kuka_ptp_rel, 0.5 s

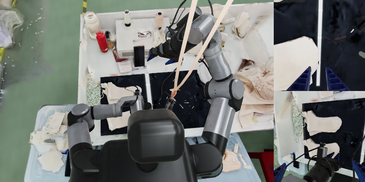R joints -92 -50 26 -70 -94 106 -44, 462 -100 421, 17 47 -86, 3 -88 -48, 103. L joints -64 29 -68 -107 46 87 -2, 326 -18 64, 26 -11 -96, 4 -99 12, 26. Camera -27 24 1214, 40 -2 -92, -8 -100 -2

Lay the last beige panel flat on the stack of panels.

L: PTP_REL {A1 0.66, A2 -0.87, A3 -0.88, A4 2.81, A5 -0.97, A6 -2.12, A7 1.08}
L: GRIP(24.3)
